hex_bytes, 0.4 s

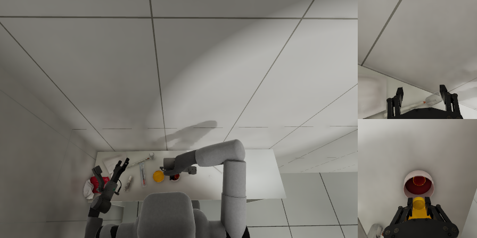R -19 1142 236, 0 100 0, 3 0 -100, 24. L -306 1067 296, 23 24 94, 73 -69 0, 71. Camera 1192, 2 88 48, 100 -2 0

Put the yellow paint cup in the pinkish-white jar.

871804811800800800C1C800800800800800800001
